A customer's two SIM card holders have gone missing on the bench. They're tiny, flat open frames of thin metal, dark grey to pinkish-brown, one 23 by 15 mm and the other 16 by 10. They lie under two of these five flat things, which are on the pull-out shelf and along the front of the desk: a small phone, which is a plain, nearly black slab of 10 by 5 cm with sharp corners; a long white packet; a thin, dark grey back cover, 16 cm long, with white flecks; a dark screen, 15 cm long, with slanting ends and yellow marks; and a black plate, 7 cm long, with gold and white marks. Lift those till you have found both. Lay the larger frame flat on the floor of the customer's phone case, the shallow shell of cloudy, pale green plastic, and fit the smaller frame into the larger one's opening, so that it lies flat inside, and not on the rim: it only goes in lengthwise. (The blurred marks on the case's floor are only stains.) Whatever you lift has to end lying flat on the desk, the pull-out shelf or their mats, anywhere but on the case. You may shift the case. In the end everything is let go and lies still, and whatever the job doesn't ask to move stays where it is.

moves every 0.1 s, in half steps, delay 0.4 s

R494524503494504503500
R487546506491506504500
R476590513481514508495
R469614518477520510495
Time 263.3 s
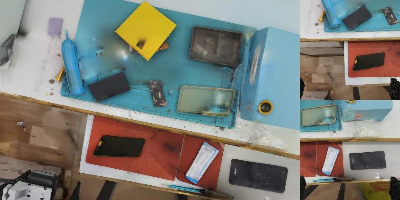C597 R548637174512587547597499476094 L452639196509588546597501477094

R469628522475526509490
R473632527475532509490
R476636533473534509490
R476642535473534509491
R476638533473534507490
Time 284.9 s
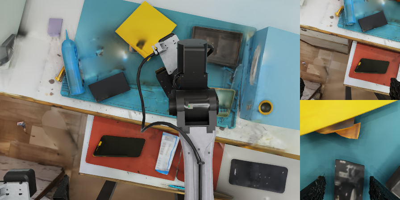C597 R509699249483594528587501549050 L446639196500588547600499503094

R501494504
R500494502
hold
hold
hold
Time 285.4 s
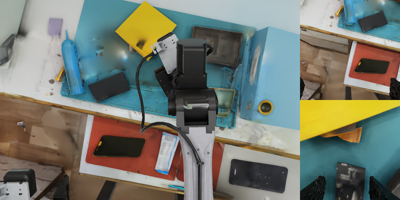C597 R508699249482594529587501549050 L446639196500588547600499503094

hold
R503480495 L509518515495512505500
R504460491500504500500 L516536530491526508500
R509444474498508498500 L531570559480550514495
R517446450494514499500 L546604583471570518495
R537446404492528499500 L557628599465586521490
R554438366494540499500 L561632601465594521492
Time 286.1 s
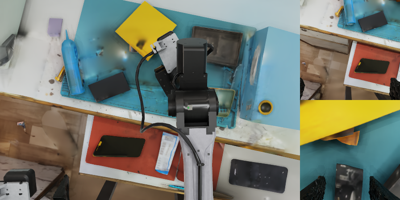C597 R508695251482593533587499549050 L447640198500589546600501498093

R573430354504550497500 L563624596469598520490
R582426371515556493500 L563614596471600520494
R595440375515562493500 L561600597475598517492
R596454372513564492500 L558600591473596517495
R594462369509562492500 L547594567472586515494
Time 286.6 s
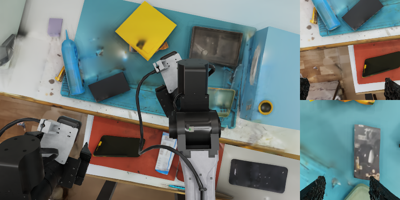C597 R510691230483596524591506540050 L455663214505597523589506455080

R591464367507562493500 L538588542468576516500
R581468379507556493500 L520572507470556516500
R575476388505550493500 L510560490472542513500
R559488410501540494500 L498554470474526511500
R549496424497532492500 L497552470477516508500
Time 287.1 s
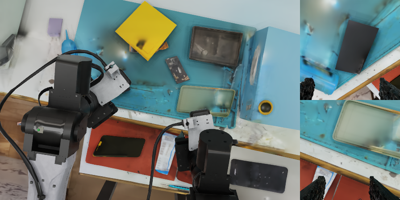C597 R523682204494594532599504509050 L467682237505599511553507416070

R535504445493524493500 L495544471481510508500
R526508454491518494500 L495542471481508508500
R523510461491516496500 L495536472483508507500
R524510463491514496500 L498530476485506507500
R522510463491512496500 L498530476485506507500
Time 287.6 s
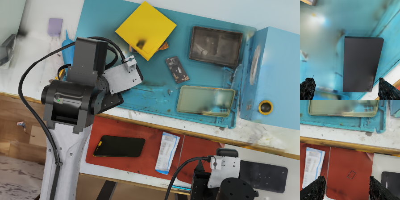C597 R531677192501593538600503490050 L468688239503600506540504408070

R522510463491512494500 L498530476485506505500
R517508468493510495500 L498526478487506505500
R510502480497506496500 L499522482487504505500
R506500491 L497516484491502504500
R504500497 L497508486492500501500
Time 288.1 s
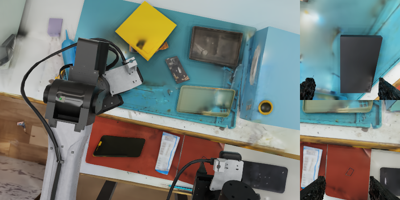C597 R532678189503593536599502487050 L468690238502600504538503408070

L498498488
L499494492
L499494494
L499494496
L500494500
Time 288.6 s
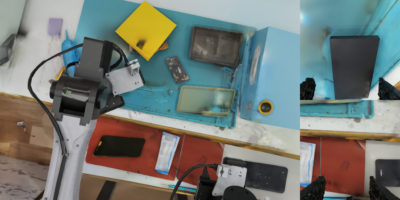C597 R534678187505594534599500484050 L468693236500600499537499407070

L500496502
L500496502
L498496502
L498496502
L498496502
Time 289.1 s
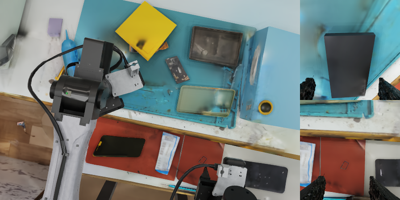C597 R534678187505594534599500484051 L468693235500600498537498407070

L498496502
L498496502
L498496502
L500496502
L500496502
L500508500
L499522496
L500520498
L502502510510500498500
L504484522516500497500
L504480520514500497500
L503480518512500498500
L503480516512500498500
L503482514510500498500
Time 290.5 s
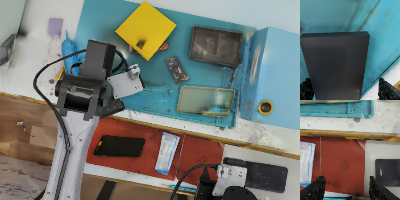C597 R534678187505594534599500484051 L467698232499600493537494407070

L502486512508500499500
L501494506
hold
hold
L500510500
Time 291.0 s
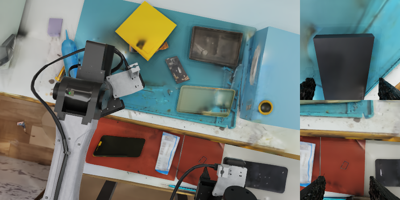C597 R534678187505594534599500484051 L468696234500600498536498407070

L500516500
L500522500
L500526498
L500524498
L500520498
L499520496
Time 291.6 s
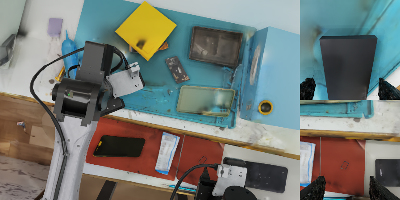C597 R534678187505594534599500484051 L468697235500600499536499407070

L499520496
L499516496
L499510496
L499508496
L499508494
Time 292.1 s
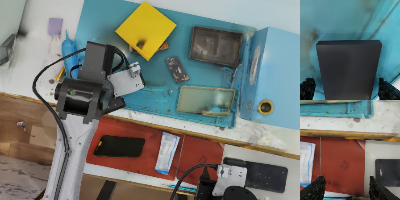C597 R534678187505594534599500484051 L468700235500600499536499407070

L499508494
L499508494
L499508494
L499508494
L499506494
L499506494
L499506494
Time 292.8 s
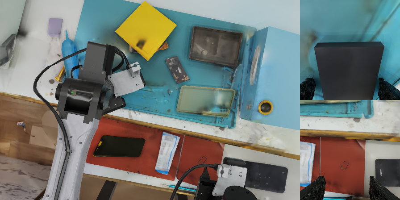C597 R534678187505594534599500484051 L468700235500600500536500407070

L499506494
L499506494
L499506494
L499506496
L499506496498500500495
L499506496498500500495
L499506496498500500490
L499506496498500500490
L499506496498500500490
L500506498498500500490
L500506498498500500490
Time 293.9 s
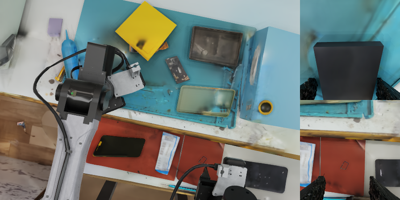C597 R534678187505594534599500484051 L468700235500600500536500407063

L500506498498500500490
L500506498498500500490
L500506498498500500495
L500506498498500500495
L500480498498500500495
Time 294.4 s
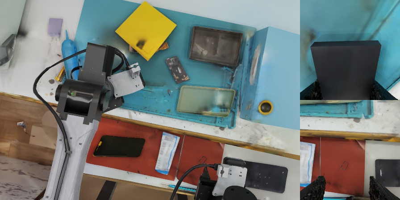C597 R534678187505594534599500484051 L468700235500600500536500407050

L500454498498498500505
L510426498498488500500
L521402504500478500500
L542420505504442497500
L562450493499412496500
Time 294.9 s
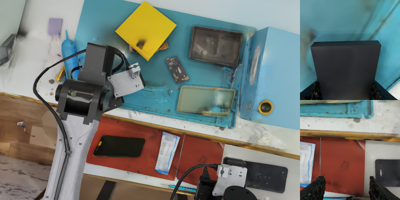C597 R534678187505594534599500484051 L468699234500600499536499407050

L579482485495390493500
L588488494499376492500
L590488504502368491500
L591484506506364491500
L583486507506370491500
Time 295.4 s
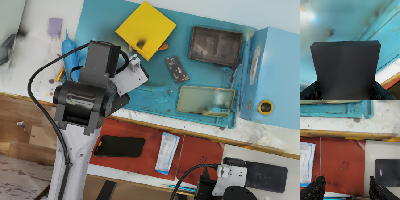C597 R534678187505594534599500484051 L475688235500600500564500423050

L574488507506378491500
L559506509503398495500
L547524510498414498500
L530532511496442499500
L518532507496462501500
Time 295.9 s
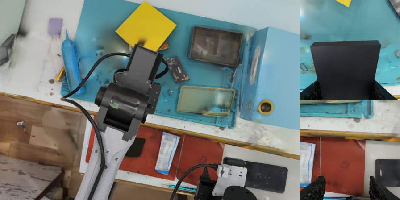C597 R534678187505594534599500484051 L491689234501600502599500486050

L511518506498478500500
L511508506502488498500
L511510506502494498500
L511512506
L512508510506498497500
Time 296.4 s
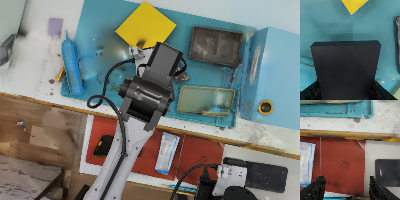C597 R534678187505594534599500484051 L496696234499600498598501521050

L515500516508498497500
L516492519509498494519
L516486521511498494519
L516486521511498494513
L518486521511498494500
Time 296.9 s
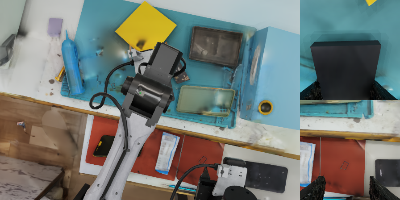C597 R534678187505594534599500484051 L495699232497600494597504523053

L516486519511498494500
L515488516509500496500
L510494508
L505494505
hold
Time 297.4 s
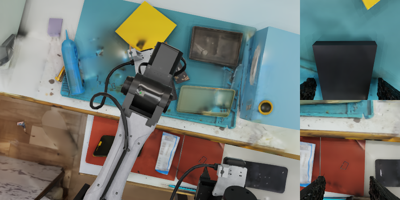C597 R534678187505594534599500484051 L496698234499600497597502524068

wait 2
R497524494491514504496 L498478498502500500500
R492546491481526508500 L495458495506502497500
R487584482464548515490 L484442481508504499500
R483614473453566519490 L474432460508508499500
R478614468450568517490 L447422422512518500500
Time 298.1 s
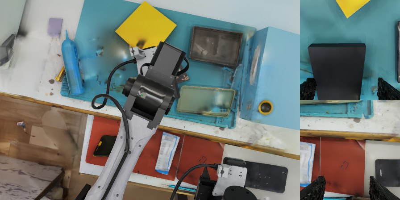C597 R534678187505594534599500483050 L497698235500600499597501524068

R479600465454566515493 L428422399518528501500
R485572472467550510494 L411432384523536502500
R488556478479536506500 L411440392529540501500
R488544482486522503500 L415456414527536503500
R487542486490514502500 L423466427523534506500
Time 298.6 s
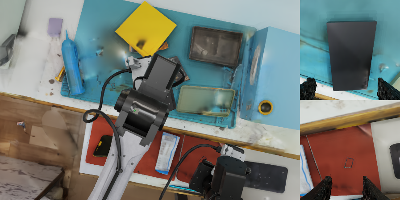C597 R532697185501600509588503453034 L492690223500600500598500519068

R488530490492508501500 L442478450520528507500
R488520492494506501500 L452488458513524506500
R488510492494504501500 L465494476509516506500
R488508490494502501500 L473500489507510507500
R488508488492502501500 L481502495505508505500
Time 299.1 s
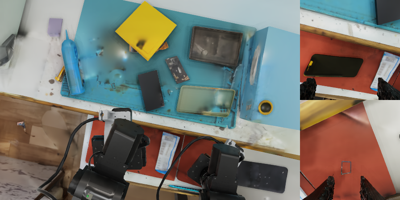C597 R532705183501600502580501441031 L478680202503599512600497500068

R487508486492502501500 L483502495503506506500
R489508486492502501500 L482502493503504506500
R494506487492502501500 L482502493503504506500
R496502489 L482500493503502506500
R498500490 L487496498
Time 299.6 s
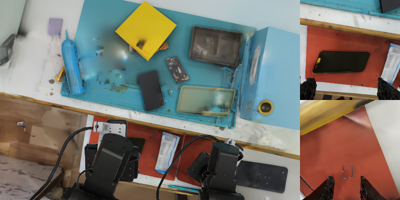C597 R531706184501600502580501440031 L476679200503599514600498494068

R499498492 L494498499
R499498492
R499498494
hold
hold
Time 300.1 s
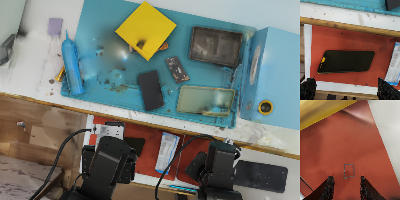C597 R530707183500600500579500439031 L474679200501599516600500493068

hold
hold
R501498504
R501498504
R501498504
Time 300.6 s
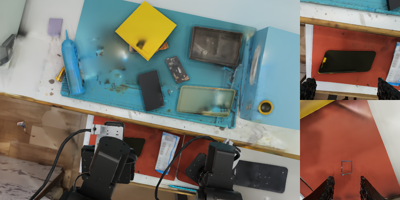C597 R530707182500600498579499439031 L474679200501599516600501493068

R501498504
R501498504
R501498504
R501498504
R501498504
R501498504
R501498504
R499510504
R498522502502498502500
R498528502
R498528502
R500528500
R498526500
R498524502
R498522502
R498520500
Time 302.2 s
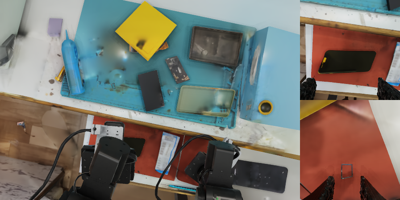C597 R530709182500600498579499439031 L474679199501599516600501493068

R498518498
R498516498
R498516498
R498516498
R500512498
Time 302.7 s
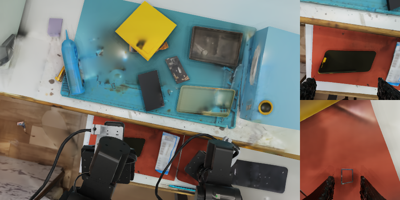C597 R530710182500600498579499439031 L474679199501599516600501493068

R500506502
hold
hold
R500502500502500500495
R500502500502500500495
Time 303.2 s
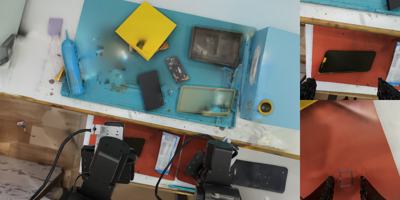C597 R530712181500600498580499439031 L474679199501599516600501493068

R500502498502500500495
R502502498500502498495
R502502498500502498495
R502502498500500498495
R502502498500500498495
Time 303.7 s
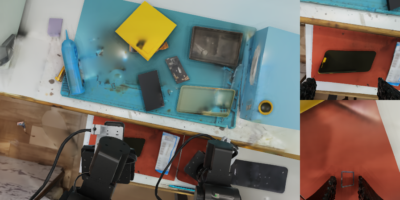C597 R530712182499600499580500440025 L474679199501599516600501493068

R501502496500500498495
R501502496500502498495
R501502496500502498495
R501502496500500498495
R501502496500500500495
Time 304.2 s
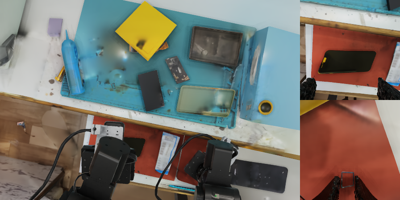C597 R530712182500600499580500440018 L474679199501599516600501493068

R499502496
R501502496
R501502496498500500509
R499502496
R499502496
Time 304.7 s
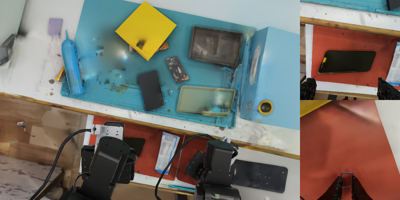C597 R530712182500600500580500440013 L474679199501599516600501493068

R501502496
R501502496
R501502496
R499502496
R501502496
R501502496
R499474496
R501446496498502498500
R500392498
R500340500500504500500
R484348515502536500500
R465384519498568500500
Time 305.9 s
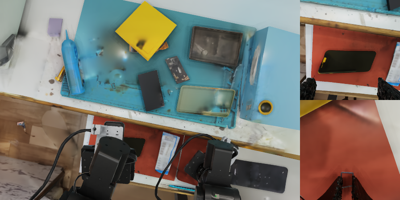C597 R530711182500600499580500440014 L474679199501599516600501493068

R458440550491598504500
R466470592487618505500
R477486630489632504500
R481488640492638503500
R483482619492628501500
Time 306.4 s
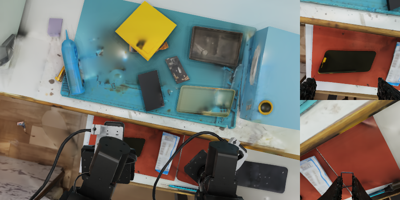C597 R526691191500600505567504425014 L474679199501599516600501493068

R484478599490618502500
R488488557486596503500
R494500521482576503500
R499516484478550502500
R501522473480532500500
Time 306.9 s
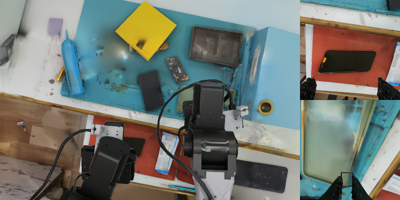C597 R522691225499600508501508400014 L474679199501599516600501493068

R500512469484520499500
R501504473487512498500
R501502473487508498500
R502500475487506498500
R502498475489506498500
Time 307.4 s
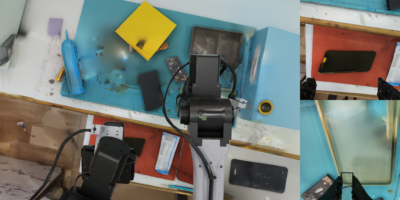C597 R521694232499600505472504404014 L474679199501599516600501493068

R502498477489506498500
R500498480489504498500
R501498482491504498500
R502498489
R504496497
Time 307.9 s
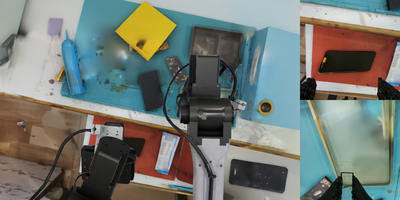C597 R521695230499600502469502405014 L474679199501599516600501493068

R504496501
R505496503
R505498505
R505498503
R505500503
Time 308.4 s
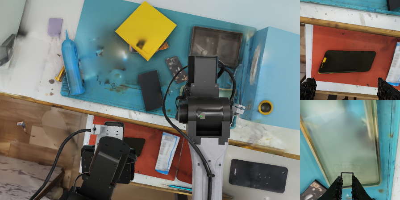C597 R520695228499600498468498405014 L474679199501599516600501493068

hold
hold
hold
hold
R490508502
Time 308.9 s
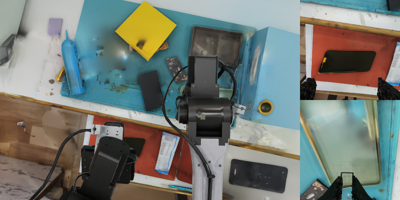C597 R521694228500600499468499405014 L474679199501599516600501493068

R480516500
R478522500
R480526502
R490518510506500501500
R496514513508500501500
R499506514509500502500
R498498513509500502500
R498498513509500502500
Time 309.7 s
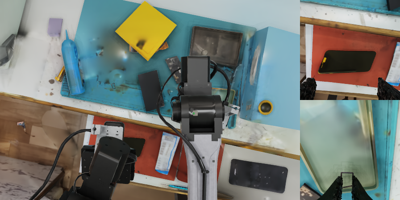C597 R518699227500600495468495405014 L474679199501599516600501493068

R498498513508500501500
R498498513509500502500
R498498513509500502500
R498498513508500501500
R498498513508500501500
R498498513506500501514
R498498511506500501509
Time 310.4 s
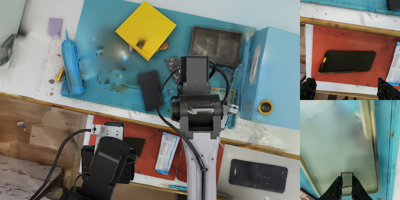C597 R518700227500600496468496405014 L474679199501599516600501493068

R499498514508500501500
R502500520510502500500
R501498518511502502500
R501498518509502502500
R501498518508502501500
